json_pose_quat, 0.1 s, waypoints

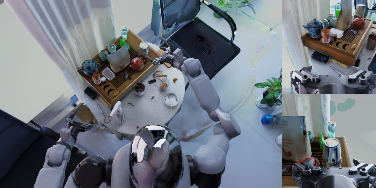R 684 -62 181, 62 61 -50, 70 -71 0, 101. L 301 334 160, 79 -20 -58, -26 -97 -1, 101. Camera -10 46 1311, 35 -2 -94, -1 -100 2
{"right": {"position": [0.684, -0.062, 0.181], "rotation": [0.189, -0.802, -0.328, -0.462], "gripper": 0.101}, "left": {"position": [0.301, 0.334, 0.160], "rotation": [0.054, 0.880, -0.119, 0.458], "gripper": 0.101}}

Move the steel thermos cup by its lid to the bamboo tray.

{"right": {"position": [0.692, -0.058, 0.178], "rotation": [0.187, -0.803, -0.328, -0.462]}}
